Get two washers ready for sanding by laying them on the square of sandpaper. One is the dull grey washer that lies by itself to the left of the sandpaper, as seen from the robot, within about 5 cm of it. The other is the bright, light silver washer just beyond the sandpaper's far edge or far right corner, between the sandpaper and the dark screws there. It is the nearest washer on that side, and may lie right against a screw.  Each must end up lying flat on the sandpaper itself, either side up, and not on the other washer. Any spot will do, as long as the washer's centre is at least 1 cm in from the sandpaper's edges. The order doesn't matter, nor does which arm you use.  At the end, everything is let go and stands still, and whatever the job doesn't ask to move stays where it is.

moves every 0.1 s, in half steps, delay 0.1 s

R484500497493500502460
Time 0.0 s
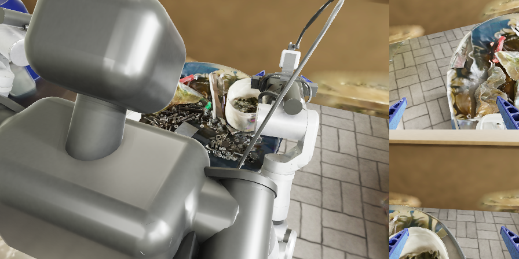C551 R564641416522526594598499478104e537662305 L429643441549558565581497442104e369644358

R470502495489502503460
R447496496484502505460e525480533
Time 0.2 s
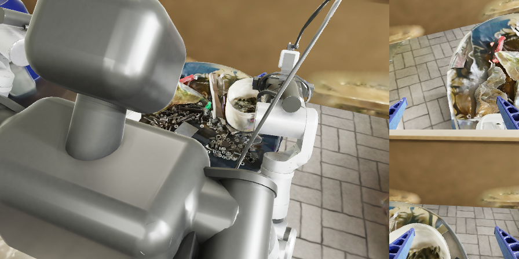C551 R562641416522531592597499477070e538661307 L429643441549558565581497442104e369644358

R433500493477502507460e534472544
R419500491471500505472
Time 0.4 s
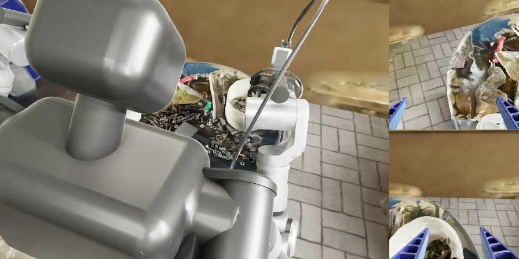C551 R555642415522540589597500476042e540659312 L429643441549558565581497442104e369644358

R407504489468500509488
R394508489465502510500e539428588
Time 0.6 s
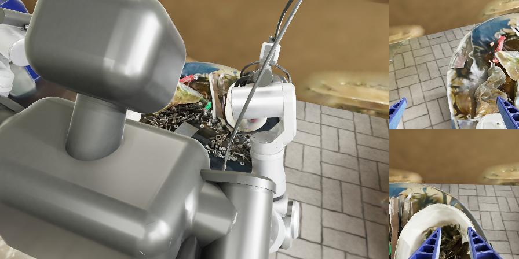C551 R546643413521551583597500475031e541654320 L429643441549558565581497442104e369644358

R390516488461502511500e645334580
R398528484456502505500
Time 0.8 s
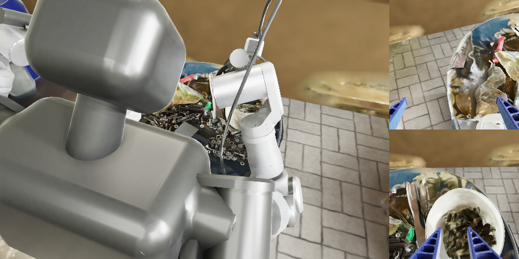C551 R533644413517562577597504475031e549643328 L429643441549558565581497442104e369644358

R400544477450506505500e563308587
R407554477450508505500e492364584
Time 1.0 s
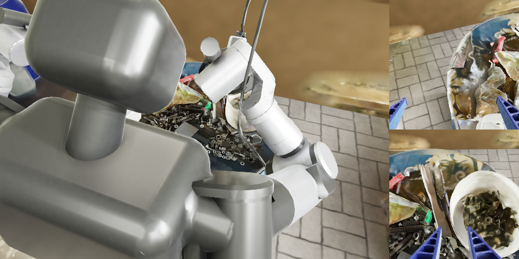C551 R522650409515575564596503473031e556626337 L429643441549558565581497442104e369644358

R418552489458506506500
R421562490462504509500
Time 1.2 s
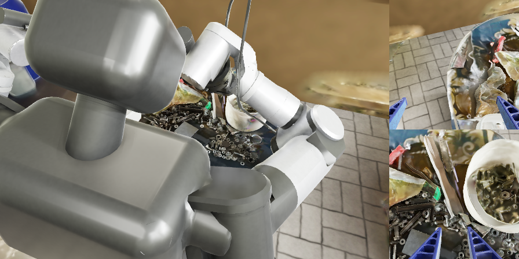C551 R513655408515585551596501471031e553618344 L429643441549558565581497442104e369644358

R432566489463504509500e444484539
R448564492468504509500e460484527
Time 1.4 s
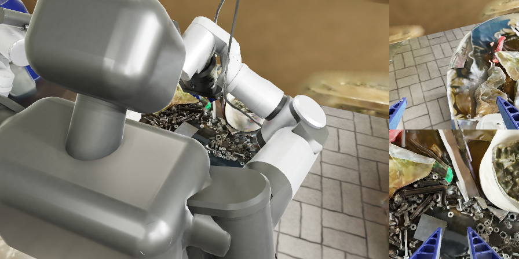C551 R505662407512591539595501470031e547617348 L429643441549558565581497442104e369644358

R461558496473504506500
R474548496479502506500
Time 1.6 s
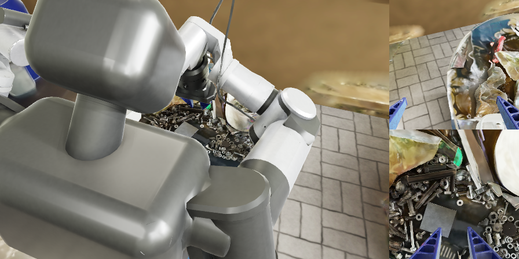C551 R501668406510595530595500469031e543616350 L429643441549558565581497442104e369644358

R480538496484502505500
R492520499491502501500e494482506
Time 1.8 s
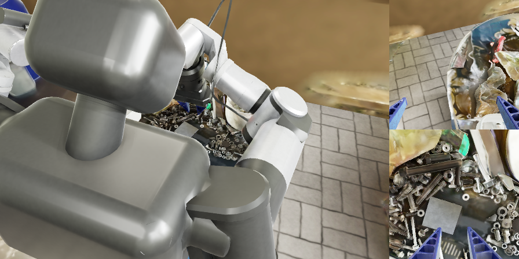C551 R499672406508597524595500468031e541616351 L429643441549558565581497442104e369644358

R496508501e503480505
R505498506
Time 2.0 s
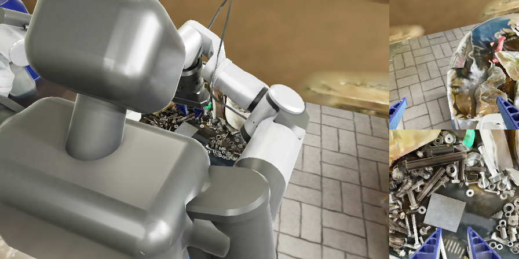C551 R499673406508597523595499468031e540615352 L429643441549558565581497442104e369644358

hold
hold
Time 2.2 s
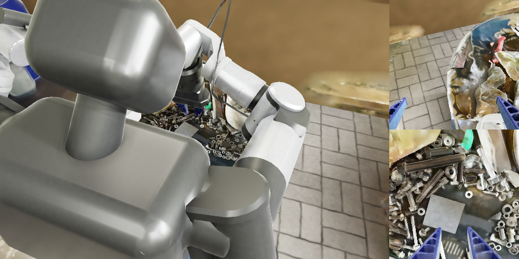C551 R499673406508597523595499468031e540614352 L429643441549558565581497442104e369644358

hold
R511512506492502504490
R520524510486502506490
R529540515479504508494
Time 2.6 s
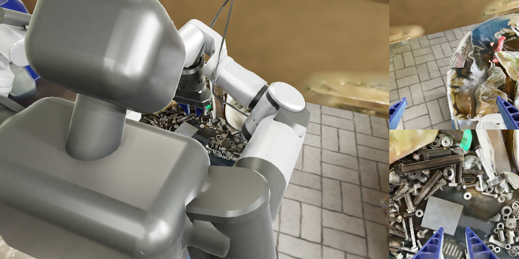C551 R501675407507598518595499468022e539614352 L429643441549558565581497442104e369644358

R532550517474506510500e472482514
R529546514476506509500e467478517
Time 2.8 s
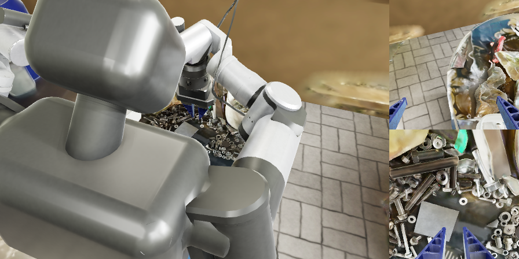C551 R503681408502600508594501467021e537613353 L429643441549558565581497442104e369644358

R527536513482506505500
R509520505489504503500
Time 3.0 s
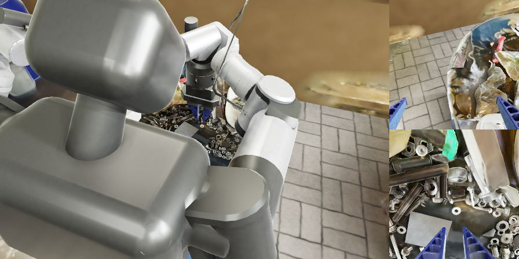C551 R506684409501600501594500466021e534612354 L429643441549558565581497442104e369644358

R504506501
hold
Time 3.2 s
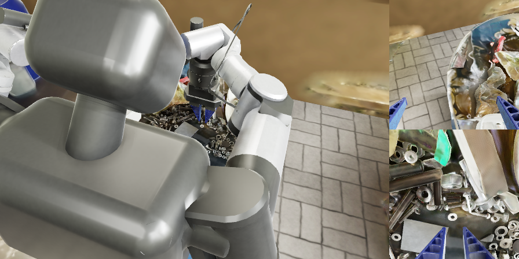C551 R507685410501600500593499464021e532612355 L429643441549558565581497442104e369644358

hold
hold
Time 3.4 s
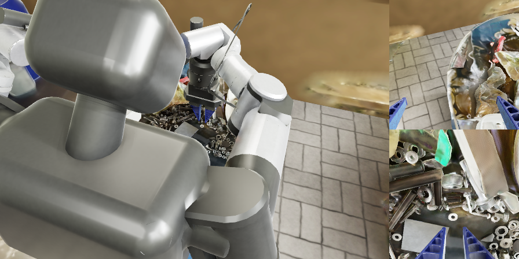C551 R507685410500600500593500464021e532612355 L429643441549558565581497442104e369644358

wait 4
R498510499
R498518499
R500522500
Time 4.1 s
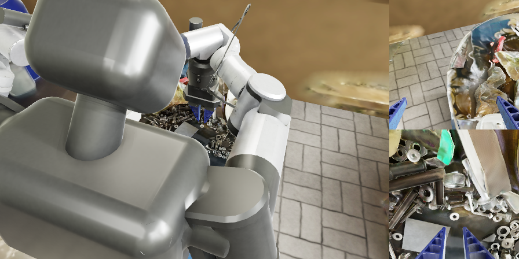C551 R506686410500600500594500465021e531612355 L429643441549558565581497442104e369644358

R503516499
R503514499
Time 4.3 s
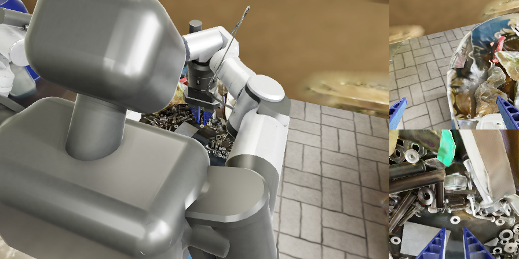C551 R506688410500600499593500465021e531613355 L429643441549558565581497442104e369644358

R502514501
R500518500e502496501
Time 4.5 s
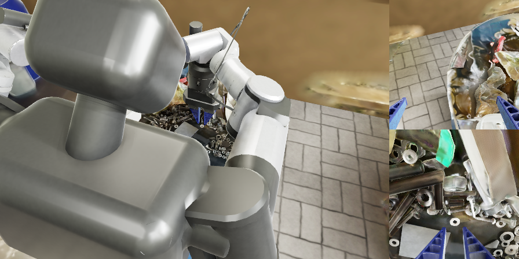C551 R507689410500600500594500465021e531613355 L429643441549558565581497442104e369644358

R500518500e504496501
R508510502
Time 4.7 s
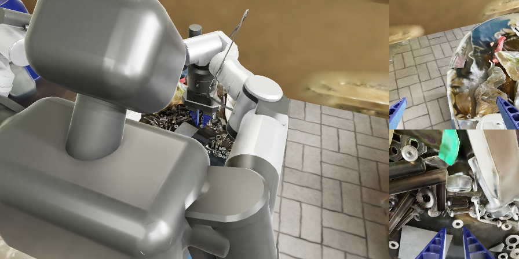C551 R506691409500600499594500465021e531613355 L429643441549558565581497442104e369644358

R506504502
R504502501
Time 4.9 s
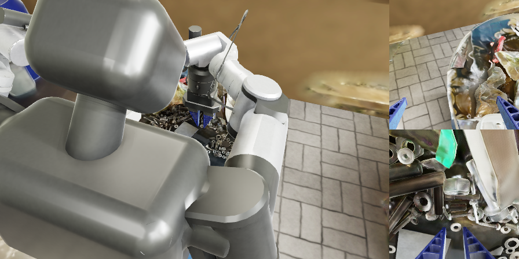C551 R506691409500600499594499465021e531613355 L429643441549558565581497442104e369644358

hold
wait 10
R500502500500500500480
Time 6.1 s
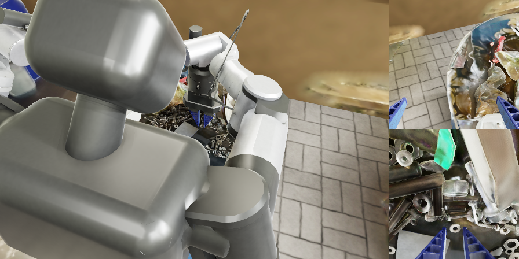C551 R506691410500600500593500465021e531613355 L429643441549558565581497442104e369644358

R500502500500500500480
R498502499500498500491
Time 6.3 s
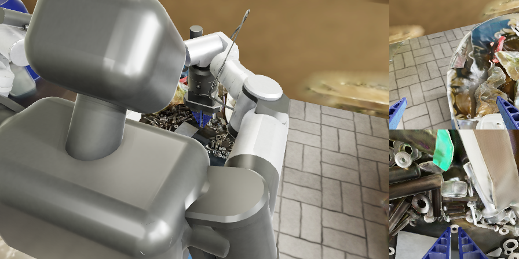C551 R507691410500600500593500464011e531613355 L429643441549558565581497442104e369644358

R498502499500498500491
R498502499500500500491
R498492499
R498484499
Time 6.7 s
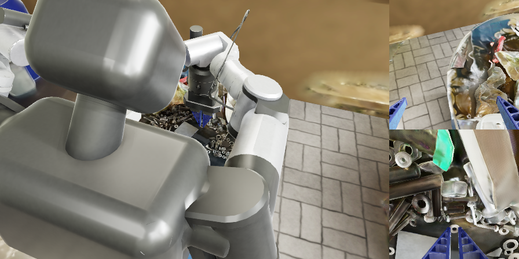C551 R507691410500600500593500464011e531613355 L429643441549558565581497442104e369644358

R500472500
R497462501
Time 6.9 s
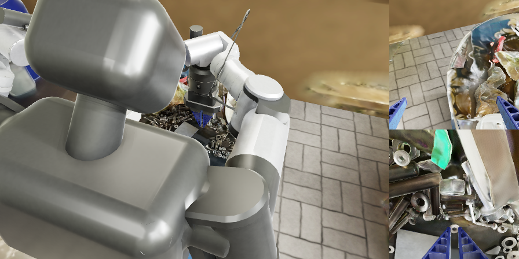C551 R507689409500600499593499464011e532612355 L429643441549558565581497442104e369644358

R497472503
R497486501
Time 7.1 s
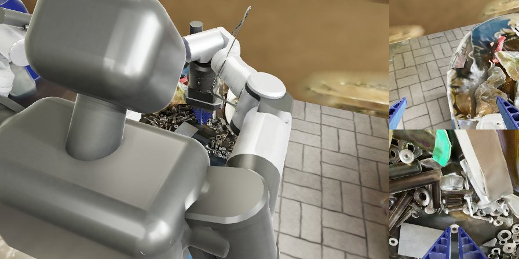C551 R507687410500600500593499464011e532611355 L429643441549558565581497442104e369644358

R498494499
R497494501
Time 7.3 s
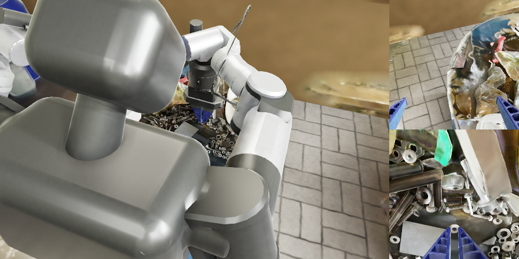C551 R507687410500600500593499464011e532611355 L429643441549558565581497442104e369644358

R496494501
R496494501
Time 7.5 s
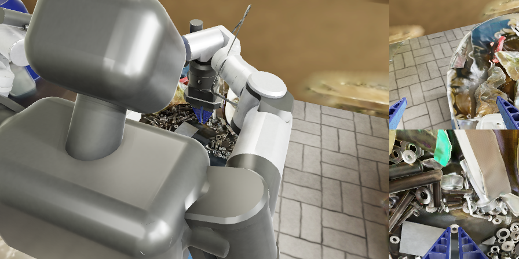C551 R507686410500600500593499464011e532611355 L429643441549558565581497442104e369644358

R496496501
hold
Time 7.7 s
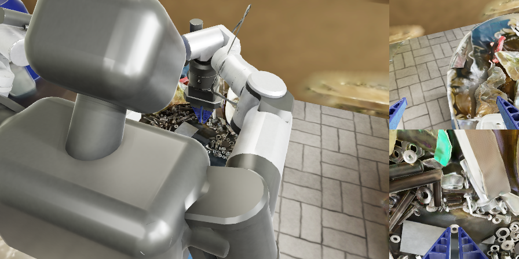C551 R507686410500600500593499464011e532610355 L429643441549558565581497442104e369644358

hold
hold
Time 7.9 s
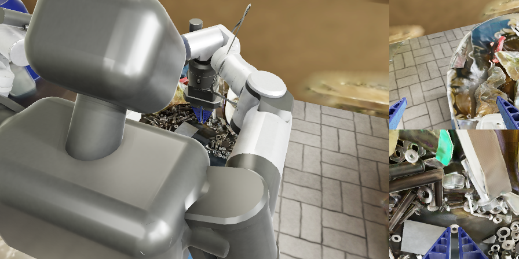C551 R507686410500600500593500464011e532610355 L429643441549558565581497442104e369644358

hold
R491498495500490500491
R483498488500482500491
R470500482500474500491
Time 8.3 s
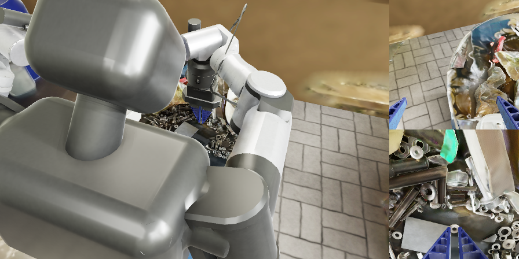C551 R504685409500600500595500470011e532610355 L429643441549558565581497442104e369644358

R469502480500470500491
R478504484500480500490
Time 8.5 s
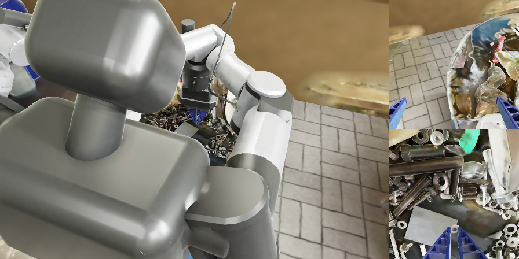C551 R501685407500600500598500481011e532611355 L429643441549558565581497442104e369644358

R483510486500484500491
R483514486500482500491e499494502
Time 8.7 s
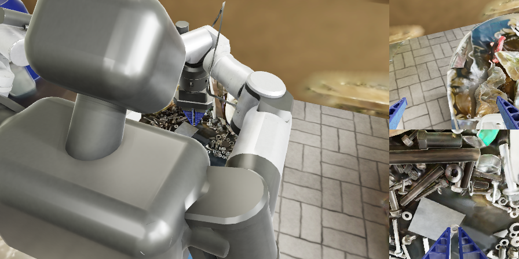C551 R499685406500600500599500486011e532611355 L429643441549558565581497442104e369644358

R485516489500482500491e497492501
R493508496501486498491
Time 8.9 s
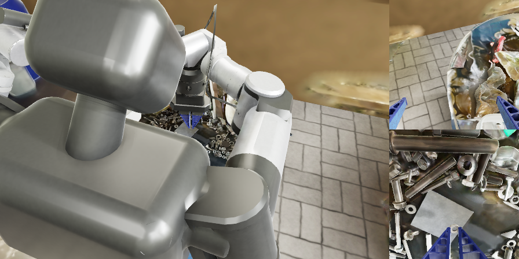C551 R497687404500600500600500493011e532610355 L429643441549558565581497442104e369644358

R495506496501492498490
R493510496500492500490
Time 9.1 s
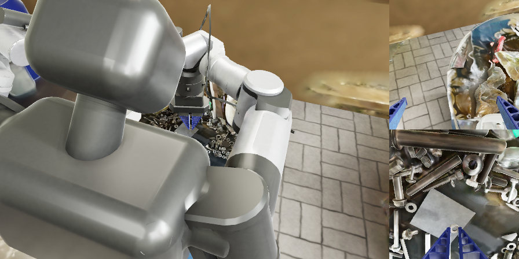C551 R497688404500600500600500496011e532610355 L429643441549558565581497442104e369644358

R494514498500490500491
R496516499500488500491
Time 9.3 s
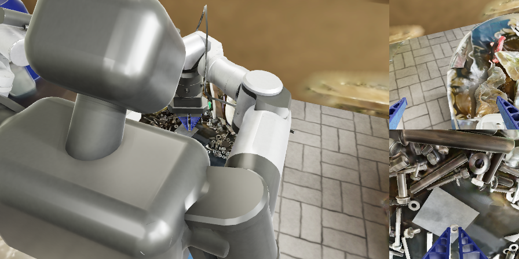C551 R496689403500600500600500500011e531611355 L429643441549558565581497442104e369644358

R499514497500492500491
R503510499
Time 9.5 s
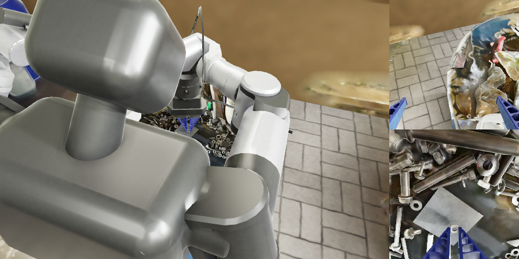C551 R496690403500600500600500504011e531611355 L429643441549558565581497442104e369644358

R502506501
R502504501
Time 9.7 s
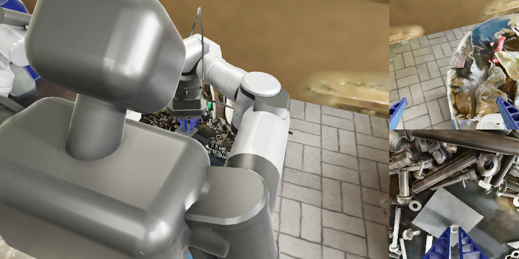C551 R496690403500600500600500504011e531611355 L429643441549558565581497442104e369644358

hold
hold
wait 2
